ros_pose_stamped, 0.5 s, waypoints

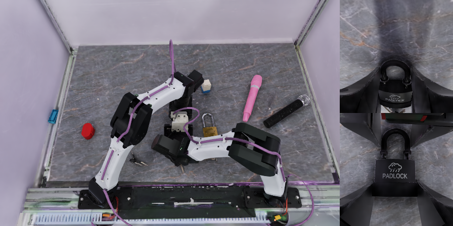R 256 30 19, 85 -3 -53, -3 -100 0, 57. L 325 26 17, 11 7 -99, -6 -100 -7, 42. Camera -160 37 979, 47 3 -88, 0 -100 -3
right_pose: {position: {x: 0.2555, y: 0.0305, z: 0.0188}, orientation: {x: 0.873, y: -0.015, z: 0.487, w: 0.009}}
right_gripper: {position: 0.0569}
left_pose: {position: {x: 0.3253, y: 0.0264, z: 0.0170}, orientation: {x: -0.997, y: 0.030, z: -0.054, w: 0.035}}
left_gripper: {position: 0.0416}

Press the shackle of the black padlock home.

right_pose: {position: {x: 0.2617, y: 0.0286, z: 0.0197}, orientation: {x: 0.871, y: -0.017, z: 0.491, w: 0.012}}
right_gripper: {position: 0.0398}
left_pose: {position: {x: 0.3058, y: 0.0287, z: 0.0211}, orientation: {x: -0.997, y: 0.029, z: -0.022, w: 0.063}}
left_gripper: {position: 0.0251}
